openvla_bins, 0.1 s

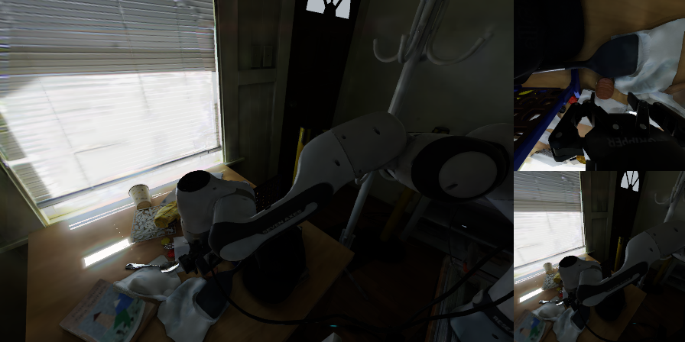R -159 287 643, -7 78 62, -71 40 -59, 72. Camera 662, 3 -85 -53

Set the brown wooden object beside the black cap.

128 128 128 128 128 128 209
